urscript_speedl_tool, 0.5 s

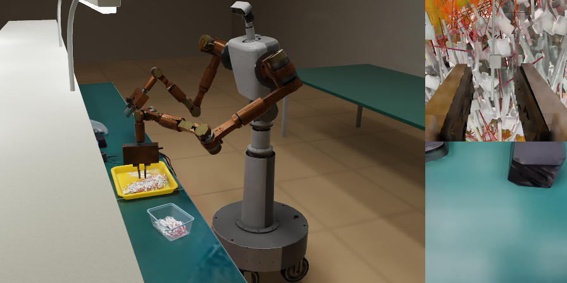R -479 685 2339, -62 75 -25, -37 2 93, 84. L -319 823 1803, 0 100 -1, 99 0 14, 17. Base. Camera 879, 0 34 94, 100 0 0

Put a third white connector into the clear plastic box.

speedl(in_tool([0.000, 0.000, 0.000, 0.00, 0.00, 0.00]), a=5) # right
rq_move(1) # right
speedl(in_tool([0.001, 0.000, 0.013, 0.00, 0.00, 0.00]), a=5) # left
rq_move(204) # left
set_base([0.000, 0.000, 0.000])
